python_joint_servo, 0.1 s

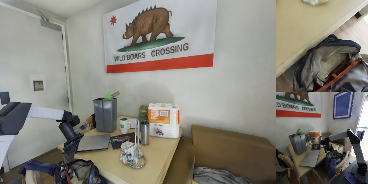R joints 21 114 89 -62 32 53, 358 72 119, 23 -47 -85, -59 -76 27, 74. Camera 70 -605 572, 82 56 -12, 56 -83 -1
arm.servo_j([0.361, 1.984, 1.551, -1.082, 0.555, 0.932])
arm.gripper.move(0.074)

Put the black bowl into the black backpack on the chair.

arm.servo_j([0.360, 1.981, 1.555, -1.080, 0.555, 0.931])
